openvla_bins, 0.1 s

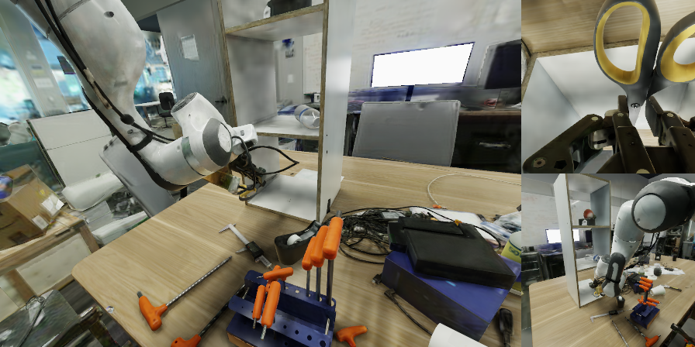R -3 27 687, 47 53 71, -72 -23 65, 19. Camera 479, -8 -90 -42

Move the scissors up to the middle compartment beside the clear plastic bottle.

121 114 117 128 123 126 0
